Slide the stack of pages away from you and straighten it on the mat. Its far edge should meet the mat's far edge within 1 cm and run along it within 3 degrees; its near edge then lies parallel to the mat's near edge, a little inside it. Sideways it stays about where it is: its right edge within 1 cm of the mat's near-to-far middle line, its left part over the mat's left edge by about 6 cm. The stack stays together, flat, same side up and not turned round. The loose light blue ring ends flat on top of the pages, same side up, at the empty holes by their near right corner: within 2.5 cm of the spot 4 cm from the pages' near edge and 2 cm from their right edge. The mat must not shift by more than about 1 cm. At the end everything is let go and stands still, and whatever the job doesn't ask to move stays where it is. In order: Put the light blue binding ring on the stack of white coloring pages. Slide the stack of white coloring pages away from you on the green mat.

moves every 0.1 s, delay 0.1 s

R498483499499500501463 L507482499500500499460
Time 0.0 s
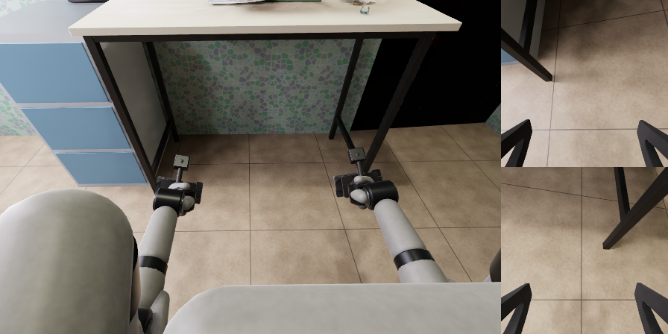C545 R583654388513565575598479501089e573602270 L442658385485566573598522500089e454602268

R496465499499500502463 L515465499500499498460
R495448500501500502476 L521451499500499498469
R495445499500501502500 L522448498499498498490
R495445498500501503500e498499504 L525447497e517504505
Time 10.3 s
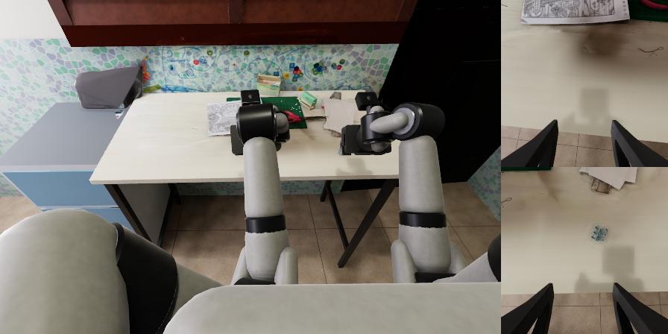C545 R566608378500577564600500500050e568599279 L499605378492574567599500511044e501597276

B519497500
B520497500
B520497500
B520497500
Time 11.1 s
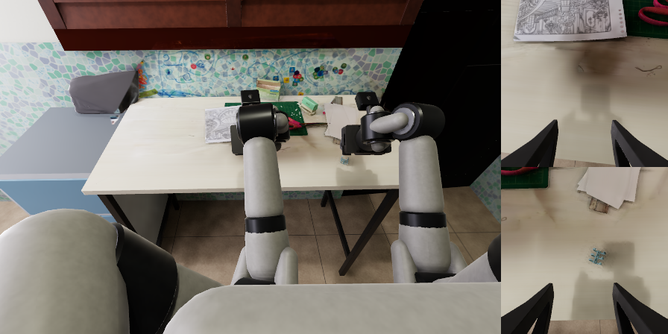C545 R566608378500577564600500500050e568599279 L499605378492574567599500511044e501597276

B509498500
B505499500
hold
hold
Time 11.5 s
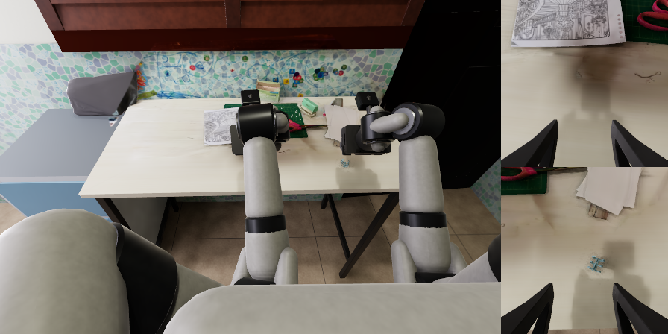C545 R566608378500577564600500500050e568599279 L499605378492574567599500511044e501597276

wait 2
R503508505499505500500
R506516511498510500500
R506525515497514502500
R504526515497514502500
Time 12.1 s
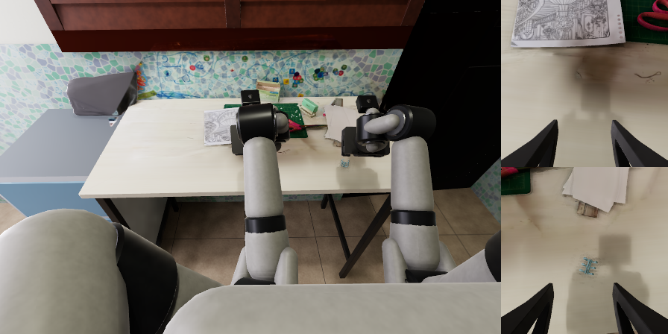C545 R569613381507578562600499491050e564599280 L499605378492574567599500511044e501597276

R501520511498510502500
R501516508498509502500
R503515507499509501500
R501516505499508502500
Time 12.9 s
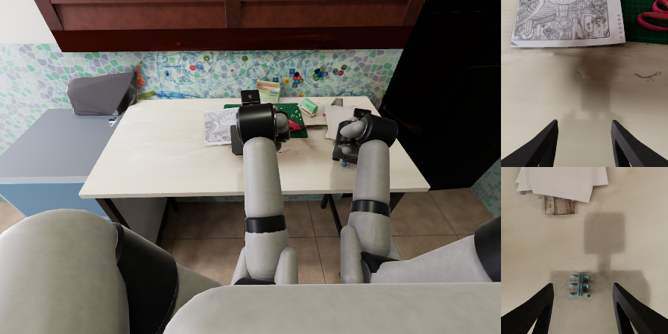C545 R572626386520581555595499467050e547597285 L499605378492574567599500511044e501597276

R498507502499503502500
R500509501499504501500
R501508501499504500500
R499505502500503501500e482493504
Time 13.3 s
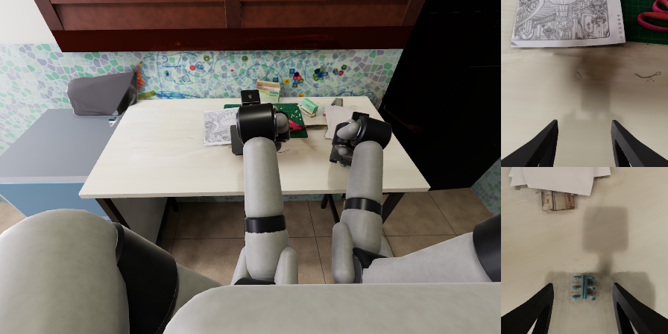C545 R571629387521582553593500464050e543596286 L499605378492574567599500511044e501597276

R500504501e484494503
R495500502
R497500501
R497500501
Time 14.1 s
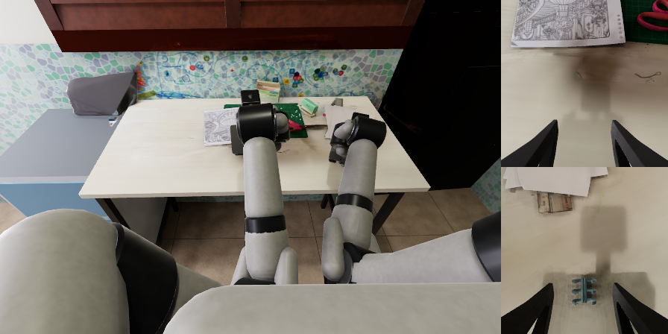C545 R571630387522582553592500462050e539594287 L499605378492574567599500511044e501597276

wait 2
R499504499500500500495
R499509498500500500495
R499508498500500500490
R499504499499500500490e494498500
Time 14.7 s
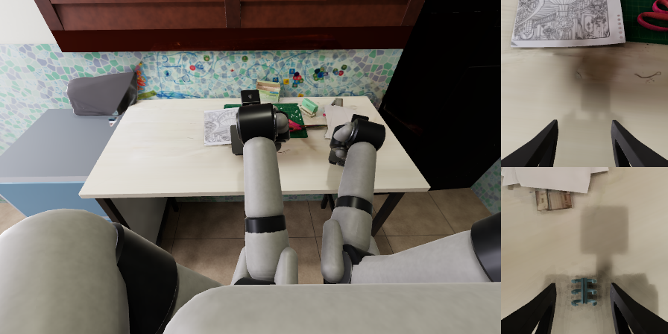C545 R571632387522582553592500461045e539595287 L499605378492574567599500511044e501597276

R499499500500500500490e495497501
R499498501500500500490
R499499501500500500490
R500498501500500500490
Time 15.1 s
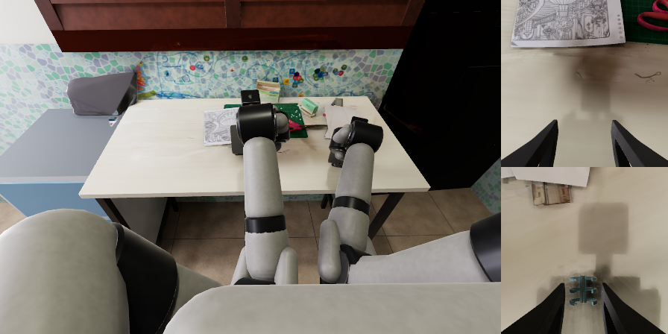C545 R571633386522582552592500461029e537595287 L499605378492574567599500511044e501597276

R500499500500500499490
R500499499500500499492
R500498500500500500493
R500499500500500500495
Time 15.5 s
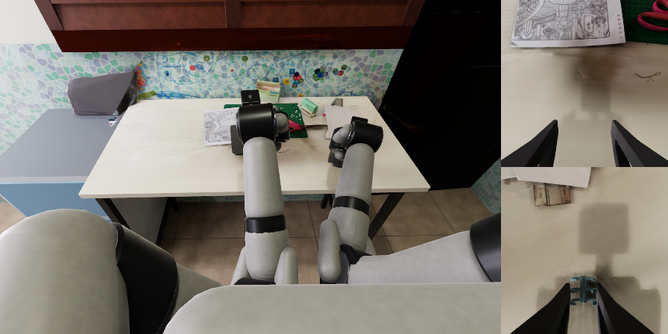C545 R571633386522582553592500461022e537595287 L499605378492574567599500511044e501597276

R500499500500500500495
R500494500500500500505
R500489500
R500485500500495500500
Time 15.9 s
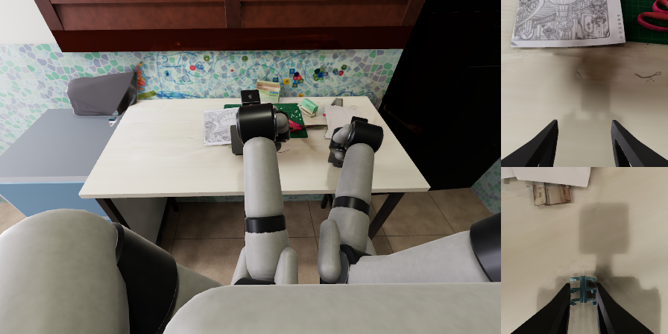C545 R571632386522582552592500461022e538595287 L499605378492574567599500511044e501597276

R498482502501489500500
R501480502501486499500e526505498
R502482501500485499500e532504498
R502481501500484499500
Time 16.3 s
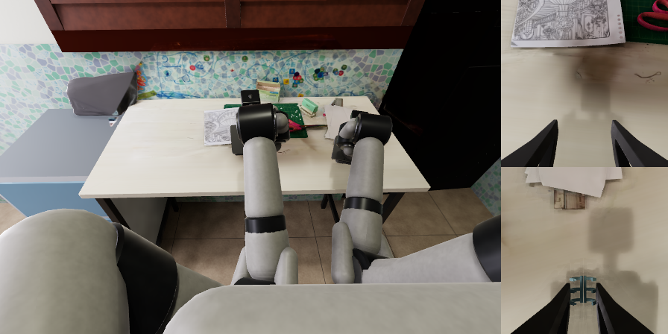C545 R570627386514583555597501475022e545596286 L499605378492574567599500511044e501597276

R502479502501484499500
R501481502500485499500
R499484502500487499500
R500489502500492499500
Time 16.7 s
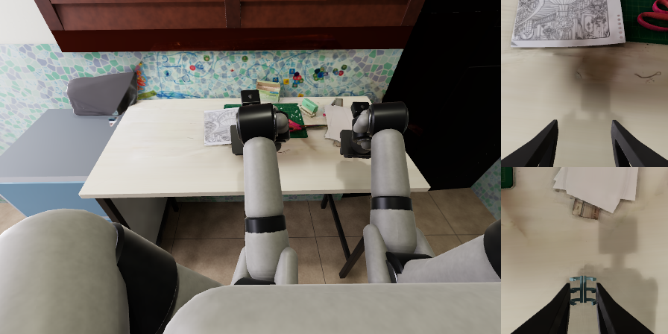C545 R570620387502582557600501496022e559596286 L499605378492574567599500511044e501597276

R500495501
R498498500
R497499500
R498499500
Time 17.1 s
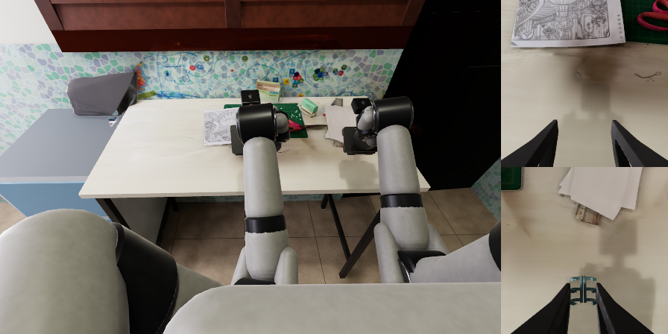C545 R571618387500582557600500500022e564595286 L499605378492574567599500511044e501597276

R498499500
R499498500
R499499500
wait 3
B506499500
B511498500
B516498500
B519497500
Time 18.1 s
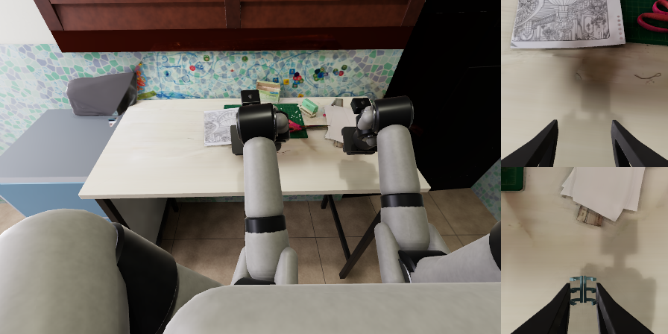C545 R570618387500582557600500500021e564595286 L499605378492574567599500511044e501597276

B520497500
B520497500
B519498500
B519498500
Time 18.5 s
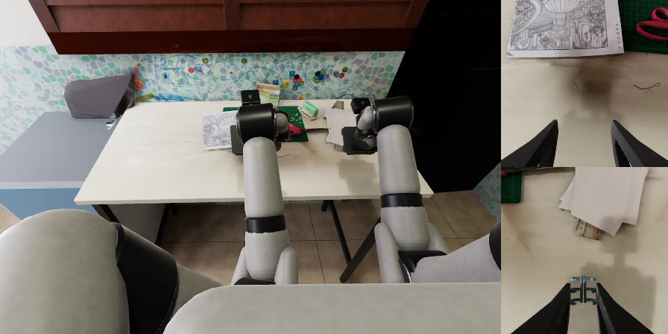C545 R570618387500582557600500500021e564595286 L499605378492574567599500511044e501597276

B519498500
B519498500
B520497500
B520497500
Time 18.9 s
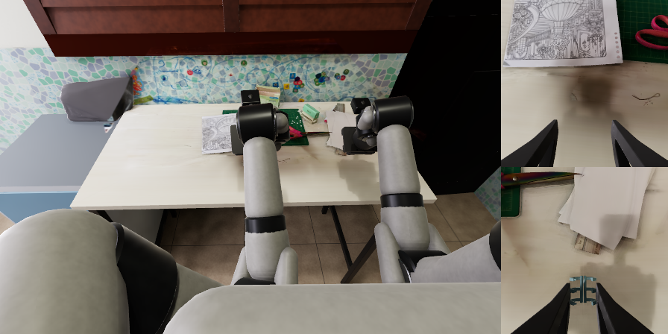C545 R570618387500582557600500500021e564595286 L499605378492574567599500511044e501597276

B520497500
B520497500
B519498500
B519498500
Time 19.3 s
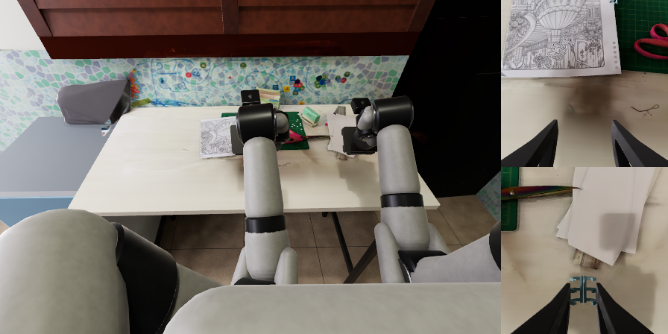C545 R570618387500582557600500500021e564595286 L499605378492574567599500511044e501597276

B519498500
B519497500
B520497500
B520497500
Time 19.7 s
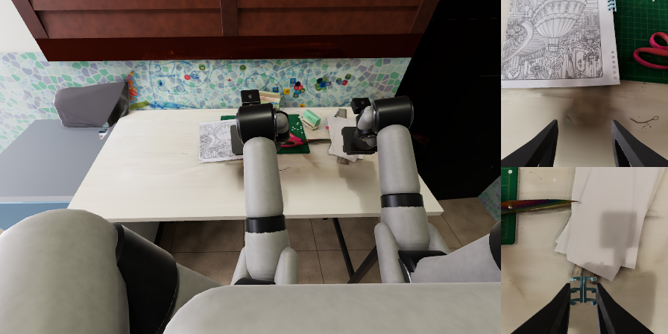C545 R570618387500582557600500500021e564595286 L499605378492574567599500511044e501597276

B520497500
B520498500
B519498500
B519498500
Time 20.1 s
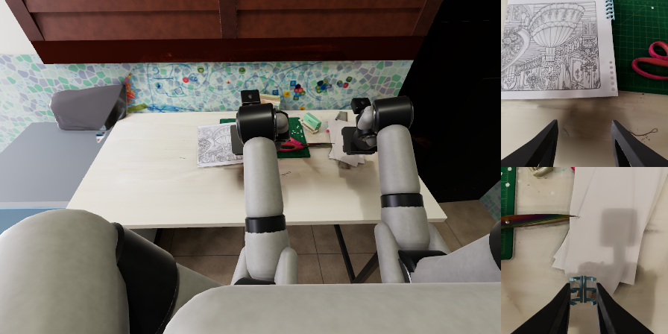C545 R570618387500582557600500500021e564595286 L499605378492574567599500511044e501597276

B519497500
B519497500
B520497500
B520498500
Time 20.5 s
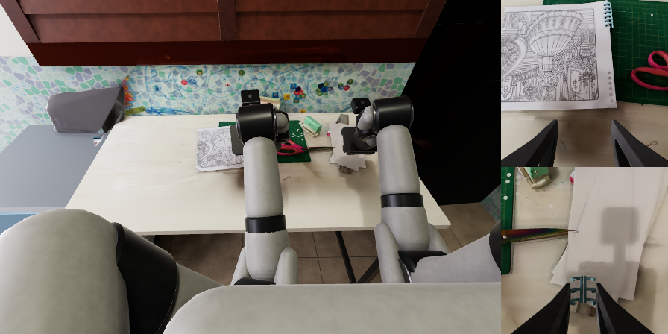C545 R570618387500582557600500500021e564595286 L499605378492574567599500511044e501597276

B520498500
B520498500
B519497500
B519497500
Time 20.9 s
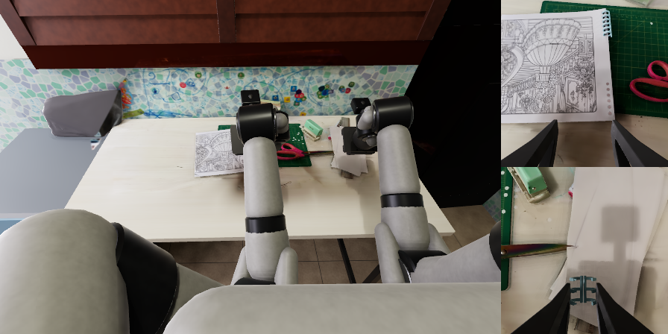C545 R570618387500582557600500500021e564595286 L499605378492574567599500511044e501597276

B519497500
B520497500
B520498500
B520498500
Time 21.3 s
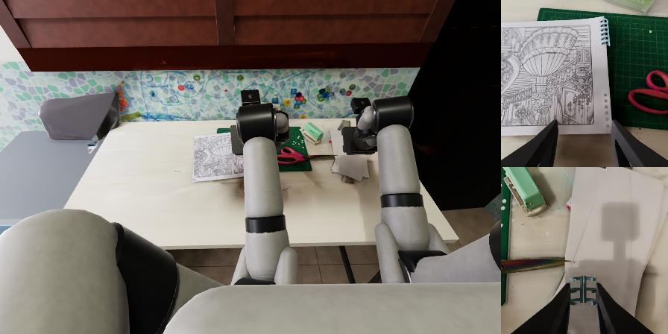C545 R570618387500582557600500500021e564595286 L499605378492574567599500511044e501597276

B520498500
B519497500
B519497500
B519497500
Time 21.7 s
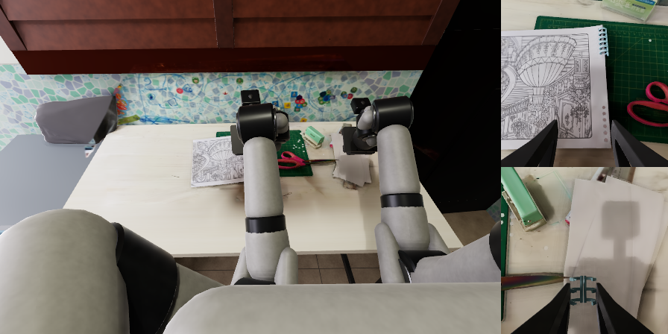C545 R570618387500582557600500500021e564595286 L499605378492574567599500511044e501597276

B519498500
B520498500
B520498500
B515498500
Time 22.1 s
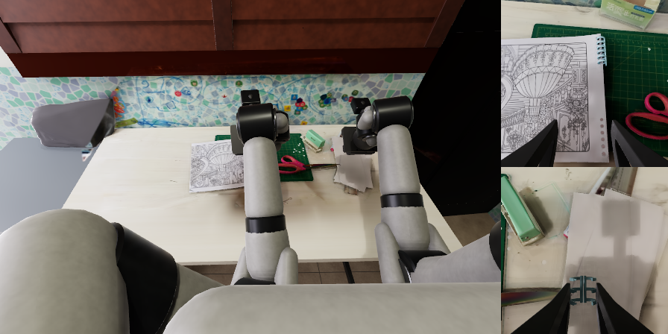C545 R570618387500582557600500500021e564595286 L499605378492574567599500511044e501597276

B510498500
B505498500
hold
hold
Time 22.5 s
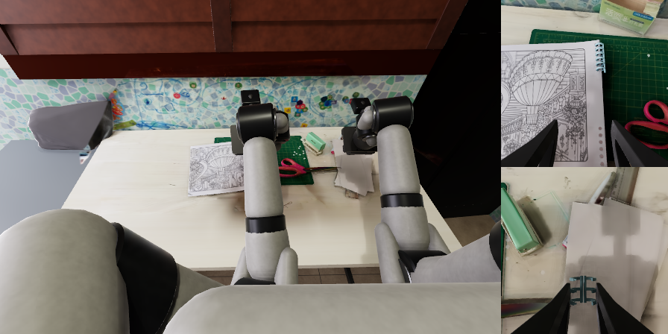C545 R570618387500582557600500500021e564595286 L499605378492574567599500511044e502596276

hold
L502505510
L504511521499499500500
L503515529
L505513532
L504509526e511485513
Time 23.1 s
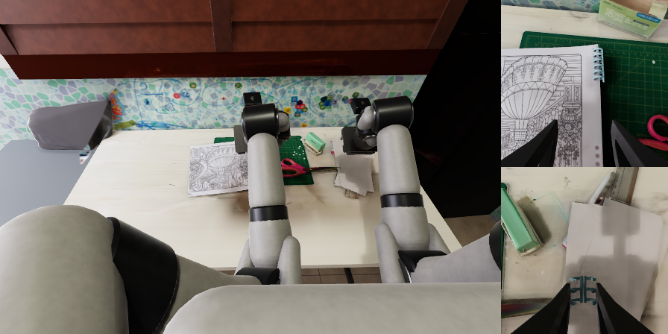C545 R570618387500582557600500500021e564595286 L500611386491575565599501512044e503594280

L505512525500500499500e512484513
L505515528
L505517523500499499500
L505512520
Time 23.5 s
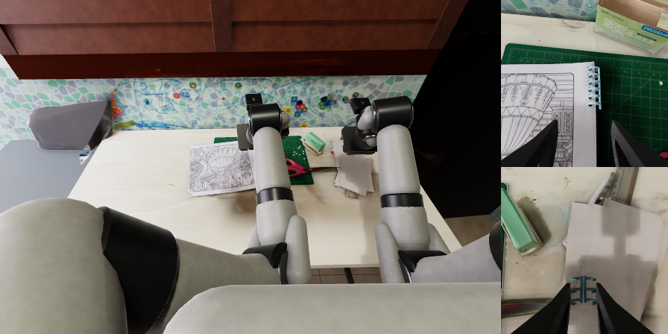C545 R570618387500582557600500500021e564595286 L501619396491576565599501513044e506588286

L503511518
L500512515
L501509511
L501505510
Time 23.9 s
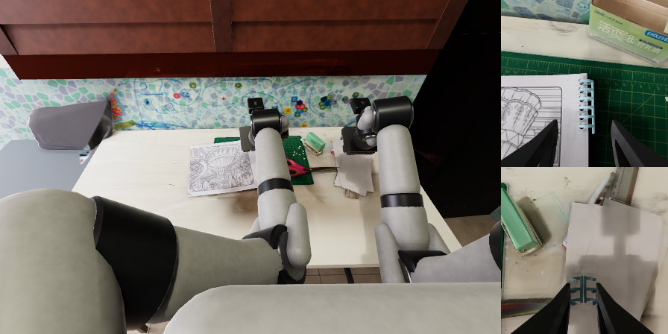C545 R570618387500582557600500500021e564595286 L502625402491575565599500513044e506584290

L501501507e493496507
L499502505e492499505
L496504504
L495507503
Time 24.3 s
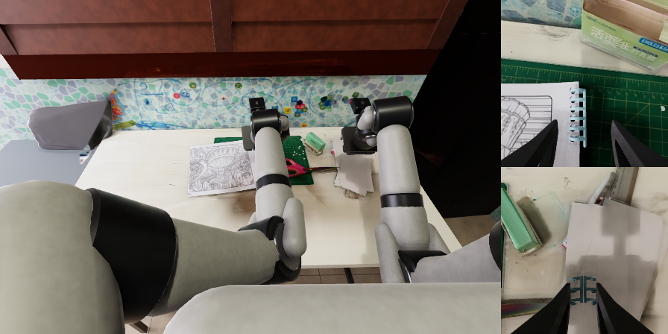C545 R570618387500582557600500500021e564595286 L504626405493575566599499513044e505583292

L495508502499498501500
L496507503
L498504503
L500499503e495500502
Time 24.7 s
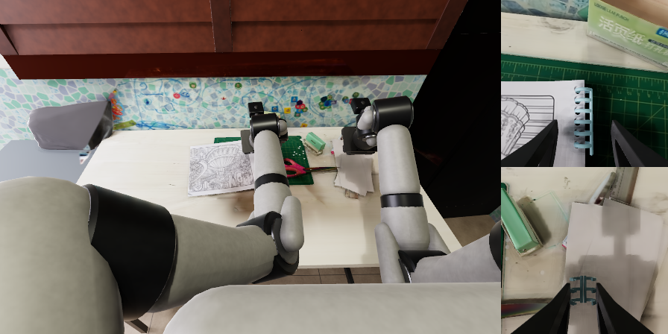C545 R570618387500582557600500500021e564595286 L503630405491576565599500514044e504582294

L499497502e495501501
L495499501
L496501500
L497500500
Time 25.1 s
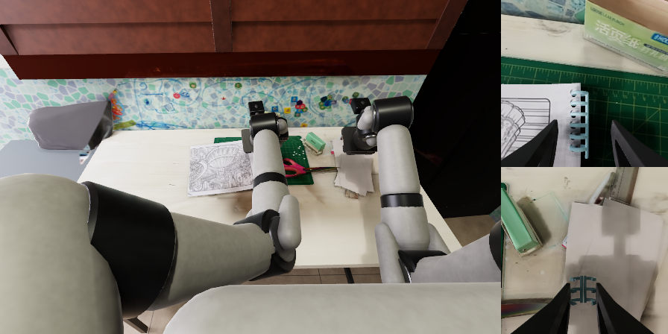C545 R570618387500582557600500500021e564595286 L504629406492575565599499514044e503582294

L498499500
L497499500
L498499500
hold
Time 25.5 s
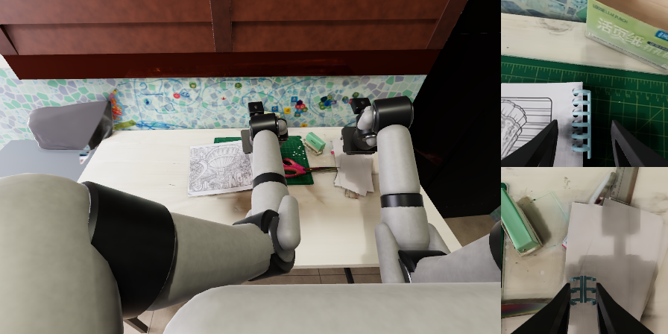C545 R570618387500582557600500500021e564595286 L503630406491576565599500514044e503582294

L500498500
hold
hold
hold
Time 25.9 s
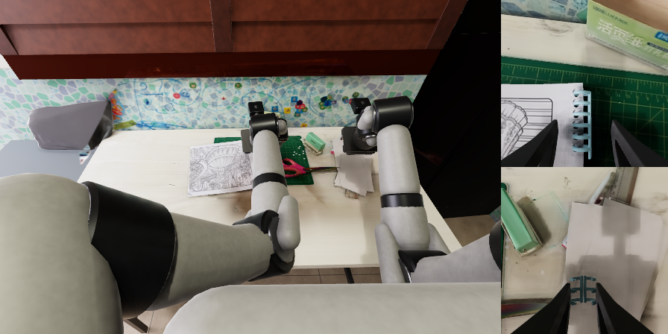C545 R570618387500582557600500500021e564595286 L503630406491575565599500514044e503582294

hold
L499503500501501500488
L498506501501502500488
L499506500501501500470
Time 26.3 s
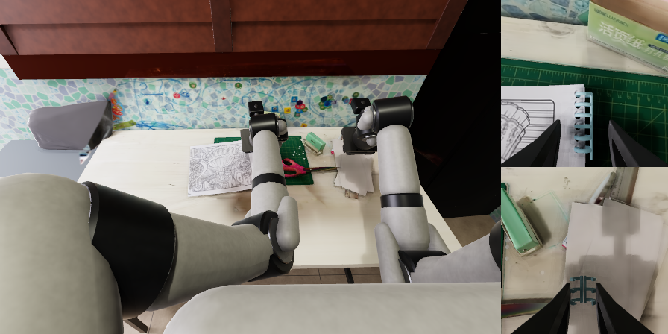C545 R570618387500582557600500500021e564595286 L502630406490575566599501514036e503582294

L501504500500501499478
L503502500500501499489
L503502500
L503503499
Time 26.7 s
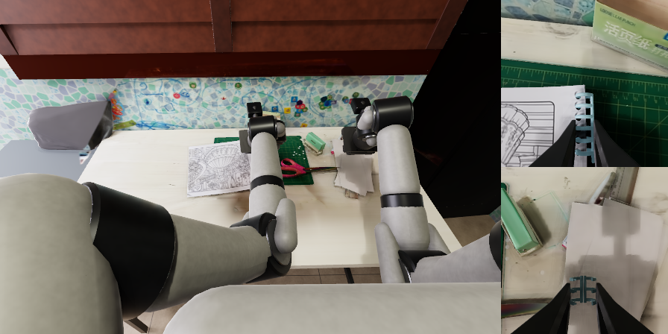C545 R570618387500582557600500500021e564595286 L501630407490574567599501514014e502583294

L503503499
L504502503499503499505
L505502505499504499500
L505502506499505499500
L503501507500505500500
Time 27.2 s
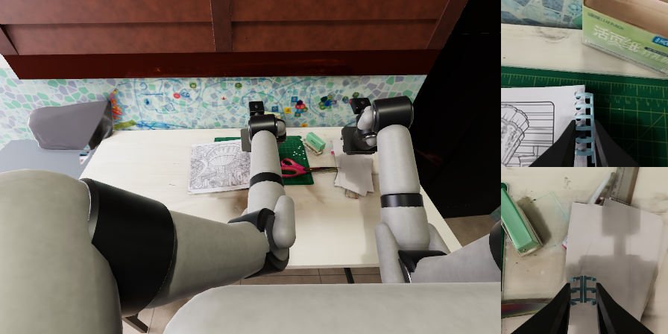C545 R570618387500582557600500500021e564595286 L503630408493574567600501510014e501582295

L503501507500505500500
L501501504
L501500504499503500500
L501500505499504500500
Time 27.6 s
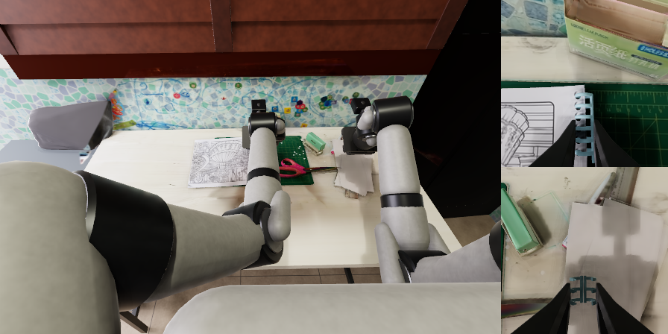C545 R570618387500582557600500500021e564595286 L505630411497574567600501503014e499580298

L500502504
L498500502
hold
L498500499
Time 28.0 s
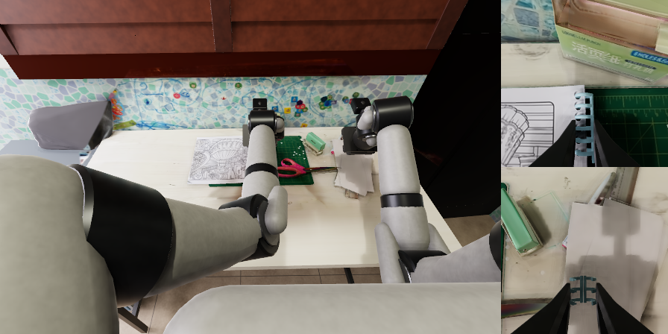C545 R570618387500582557600500500021e564595286 L506630412499574567600501500014e498578299

L498501499
L498501499
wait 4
R494498499 L499501500500500500527
R487498498500499500500 L499500500500500500527
R473498497500496500500 L500490497500500499527
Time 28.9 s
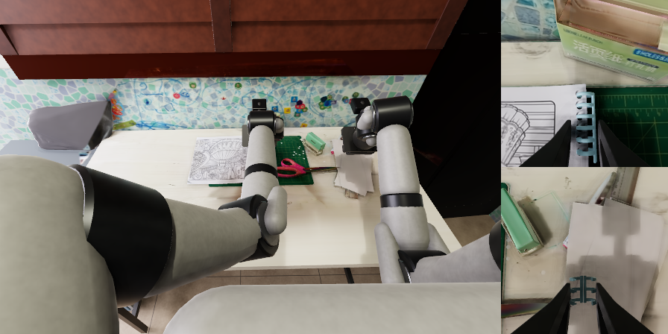C545 R569618387499582557600500501021e563595286 L505631412499575567600501500030e498579299

R465499495500495500500 L503478496501500499512
R466500494500496500500 L504476495501500500506
R468499494500497499500 L495477491500501500540
R467499494500497499500 L484477486500502500540
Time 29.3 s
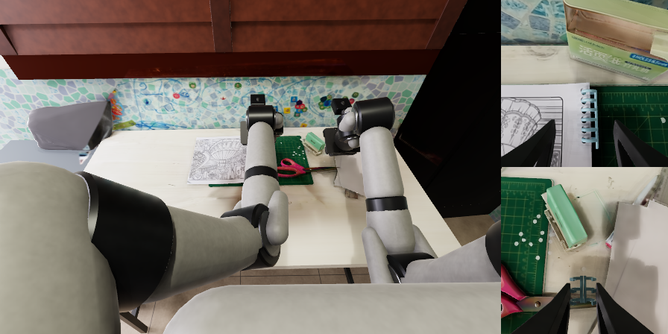C545 R556618386495582557600500508021e559597285 L504625409499574567600500501055e498582296

R465499494500496500500 L479477487501501500528
R465500495500496500500 L475485485500501500509
R464500495500495500500 L475487484e476514492
R466500495500495501500 L473486486500502501500
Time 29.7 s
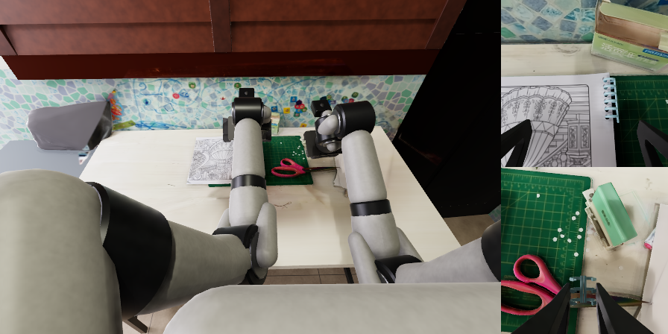C545 R540618383491582557599500516021e554597284 L494617403502574567600498499089e492589292

R467501495500496500500 L471488487
R467503495499497499500 L470488487
R465503495499496500500 L473488488500502501500
R467502496500496500500 L471492487
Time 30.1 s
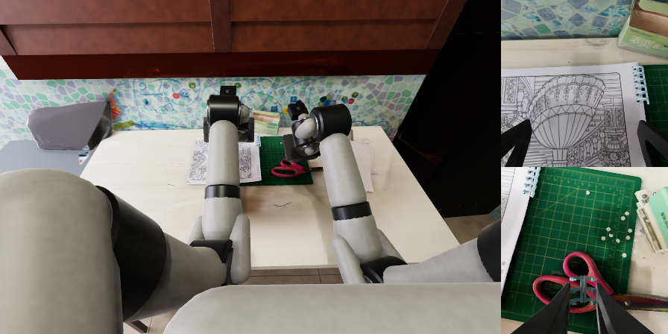C545 R528618381488582555598500521021e549598284 L484613398502574567600500497089e483593289

R467503496501496499500 L467493487500502500500
R467504495500496500500 L468492489
R468507496500497500500 L469495488
R470508497501497499500 L471496488500502501500
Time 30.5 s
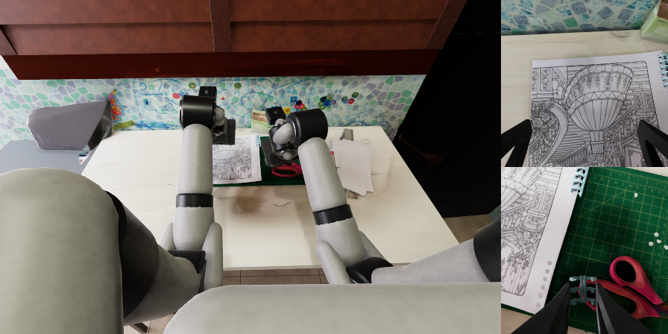C545 R514620379484582555596501528021e543597283 L471611393503574567600500495089e472596286

R471508496500496499500 L473495489
R483505498 L481497492
R489506500501499500500 L489498495
R491509500 L492497496
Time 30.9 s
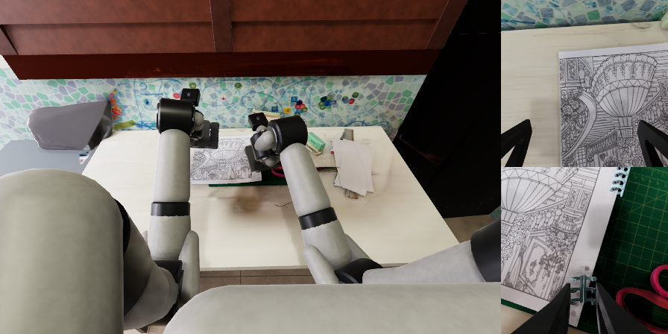C545 R504623378481582554595500532021e540597282 L462610389504574567600501494089e464597283

R492512498500498499500 L492497496
R494509499 L494497497500501499500
R495506500e494500496 L496498498
R496506500e493500496 L495498498
